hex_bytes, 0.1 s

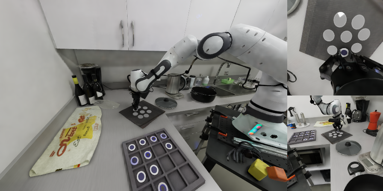R -55 474 664, 0 100 -1, -32 0 -95, 35. Camera 498, 1 46 89, 100 -2 0

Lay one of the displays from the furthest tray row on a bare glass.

800800800800800800FFA
